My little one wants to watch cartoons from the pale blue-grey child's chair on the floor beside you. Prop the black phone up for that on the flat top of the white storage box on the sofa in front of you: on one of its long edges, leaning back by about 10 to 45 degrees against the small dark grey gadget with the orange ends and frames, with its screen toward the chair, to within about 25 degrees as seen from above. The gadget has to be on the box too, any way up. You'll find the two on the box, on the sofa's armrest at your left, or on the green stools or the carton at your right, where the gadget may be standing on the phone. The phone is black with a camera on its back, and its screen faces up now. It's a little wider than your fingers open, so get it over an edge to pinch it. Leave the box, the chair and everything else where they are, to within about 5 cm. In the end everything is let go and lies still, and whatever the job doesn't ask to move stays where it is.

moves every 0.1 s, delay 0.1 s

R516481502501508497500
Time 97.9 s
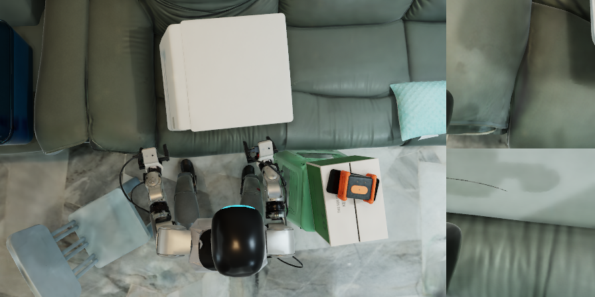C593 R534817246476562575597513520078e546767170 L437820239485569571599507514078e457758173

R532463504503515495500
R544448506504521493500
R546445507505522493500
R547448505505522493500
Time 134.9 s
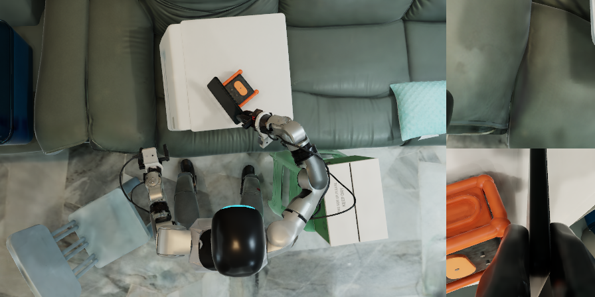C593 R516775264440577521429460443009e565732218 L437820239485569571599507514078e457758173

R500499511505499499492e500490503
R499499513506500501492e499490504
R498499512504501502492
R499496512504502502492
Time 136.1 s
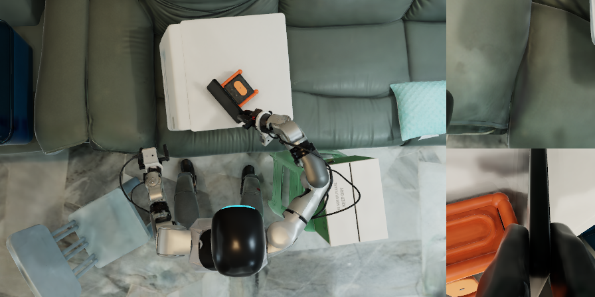C593 R517780265439576521432462438009e565729219 L437820239485569571599507514078e457758173

R500501507502503498492
R500502506501503498492
R500502506501503498492
R501502507501503497492
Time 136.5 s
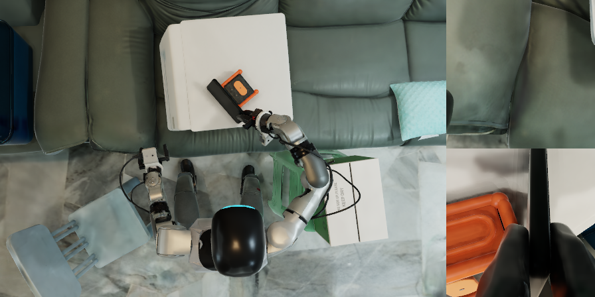C593 R517780265439576521432462438009e565730219 L437820239485569571599507514078e457758173

R501502507502503497492
R500502506502502497492
R500502506502502498492
R501502507501503497492
R501502507501503497492
R501502507501503497492
R500502506502502498492
R500501504502502498524
R500501503502502497524
R499498503501502498518
R498489510503502500500
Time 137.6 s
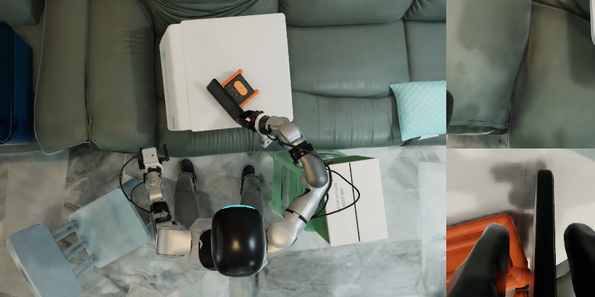C593 R517784263442579520430464438030e565730219 L437820239485569571599507514078e457758173

R505481508503503501500
R511473505503503501500
R515466504504502501500
R513464503504501502500
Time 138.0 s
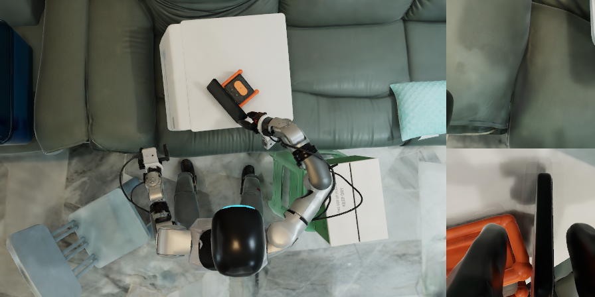C593 R520781262442579520429464439031e568729217 L437820239485569571599507514078e457758173

R519458501503502502500
R524452498503502502500
R516461501503502502500
R504476504503501502500
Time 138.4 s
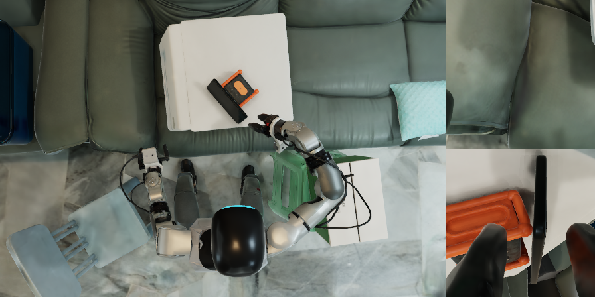C593 R528771259443579521429464440031e573723213 L437820239485569571599507514078e457758173

R498486507503501502500
R498487510504501501500
R499486510504502501500
R500487511504502501500
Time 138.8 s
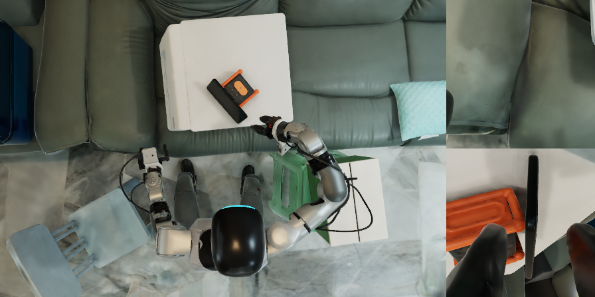C593 R528769258442579520430463439031e575722212 L437820239485569571599507514078e457758173

R500491508503502501500
R500494505
R499496503
R500498502
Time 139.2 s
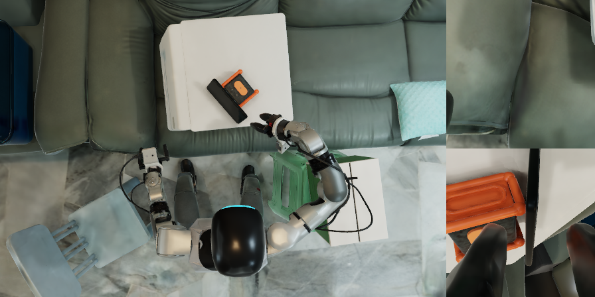C593 R528766260441578522429465439031e574721213 L437820239485569571599507514078e457758173

hold
hold
hold
hold
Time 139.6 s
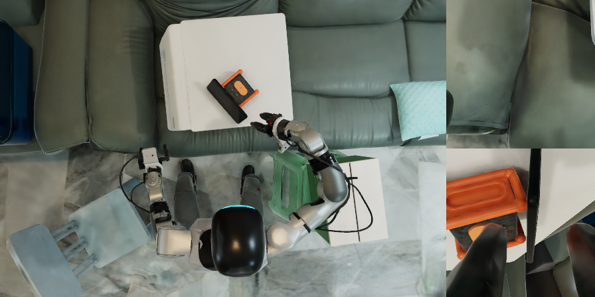C593 R528766260441578523429465439031e574721213 L437820239485569571599507514078e457758173

hold
hold
hold
hold
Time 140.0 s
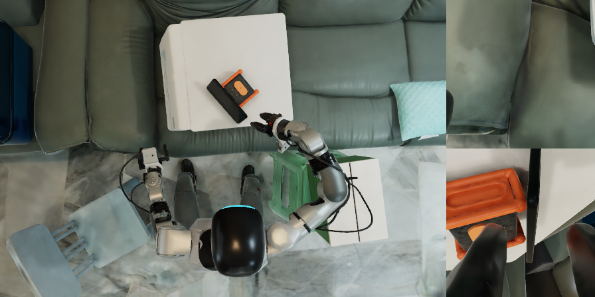C593 R528766260441578523429465439031e574721213 L437820239485569571599507514078e457758173

hold
hold
hold
hold
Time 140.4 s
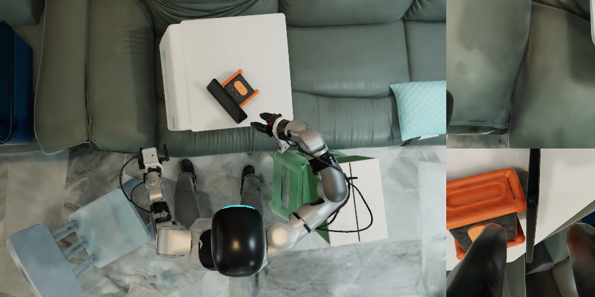C593 R528766260441578523429464439031e574721213 L437820239485569571599507514078e457758173

hold
hold
hold
hold
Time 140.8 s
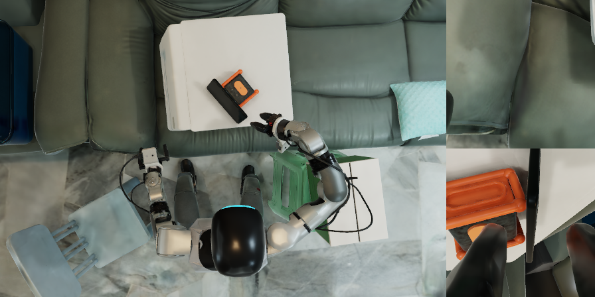C593 R528766260441578523429464439031e574721213 L437820239485569571599507514078e457758173

done
